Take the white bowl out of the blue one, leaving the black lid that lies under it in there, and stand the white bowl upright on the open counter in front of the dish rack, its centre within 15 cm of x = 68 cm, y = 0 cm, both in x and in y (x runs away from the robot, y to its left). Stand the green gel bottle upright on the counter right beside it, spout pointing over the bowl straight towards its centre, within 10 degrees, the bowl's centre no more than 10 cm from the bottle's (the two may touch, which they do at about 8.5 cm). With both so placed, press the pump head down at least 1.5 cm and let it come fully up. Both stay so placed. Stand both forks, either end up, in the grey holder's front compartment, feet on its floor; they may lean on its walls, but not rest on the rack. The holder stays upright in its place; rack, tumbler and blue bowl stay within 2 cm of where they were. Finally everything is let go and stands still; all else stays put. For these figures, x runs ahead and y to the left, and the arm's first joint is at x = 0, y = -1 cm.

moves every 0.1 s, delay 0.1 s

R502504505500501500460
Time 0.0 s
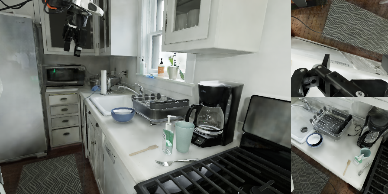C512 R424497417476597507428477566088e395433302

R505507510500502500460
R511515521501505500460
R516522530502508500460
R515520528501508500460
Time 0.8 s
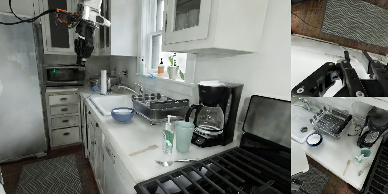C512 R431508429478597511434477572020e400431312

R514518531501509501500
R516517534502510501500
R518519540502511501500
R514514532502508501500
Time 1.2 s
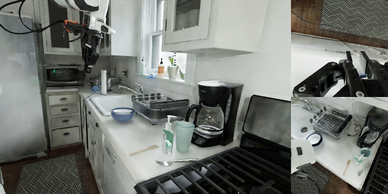C512 R436515437479597514440476576021e403430319

R515515534501508501500
R517517537502509501500
R519519541502510500500
R515514533502508501500
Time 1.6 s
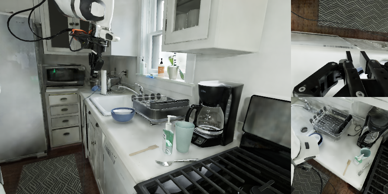C512 R440521445480597516445475580021e407430326

R515516534502508501500
R517517537502509501500
R520520541502510501500
R515515534502508501500
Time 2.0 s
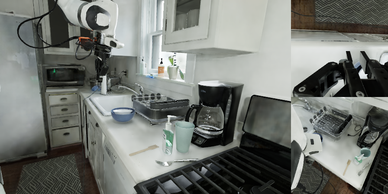C512 R444527453481596519451474583021e411431334

R516517535502508501500
R517518538502509501500
R520520542502511501500
R516515534502508501500
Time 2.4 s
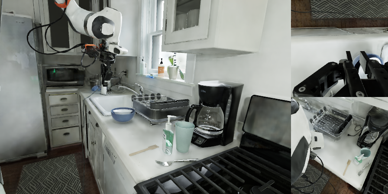C512 R449533461483596522457473586021e416433342

R517517535501508501500
R518519537502509500500
R521521542502510500500
R517516533502508500500
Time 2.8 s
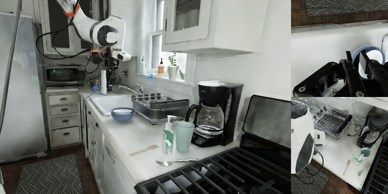C512 R453539469484596525464471589021e420436350

R518518535501508500500
R519519537501508499500
R522522542502509499500
R517517534501507499500
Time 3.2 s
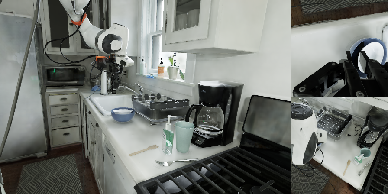C512 R458546477485595527471470591021e424440358

R518519536501508499500
R519520538501509499500
R521521540502509499500
R519518534502507498500
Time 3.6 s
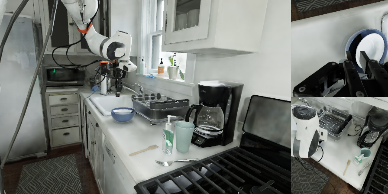C512 R461552486487595529477469592021e428445365

R518517531501507498500
R517514528501506498500
R515511527501506498500
R514509524501505498500
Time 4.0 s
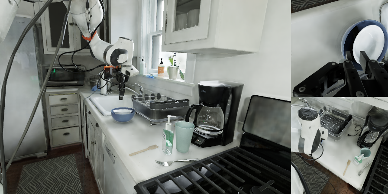C512 R465557492488595530482468593021e430450371

R513508521501505498500
R511506518501504499500
R510504516501504499500
R510504515500503498500
